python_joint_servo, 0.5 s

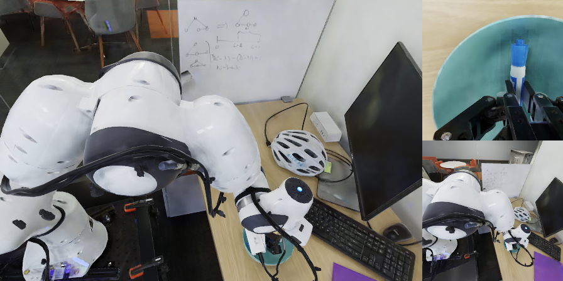R joints -21 38 6 -118 -8 156 -2, 558 -141 33, -1 1 -100, 15 99 1, 16. Camera 249 -344 839, 25 63 -73, 95 -31 6
arm.servo_j([-0.369, 0.665, 0.103, -2.061, -0.144, 2.718, -0.027])
arm.gripper.move(0.016)

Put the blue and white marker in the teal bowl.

arm.servo_j([-0.360, 0.670, 0.095, -2.063, -0.153, 2.736, -0.012])
arm.gripper.move(0.000)
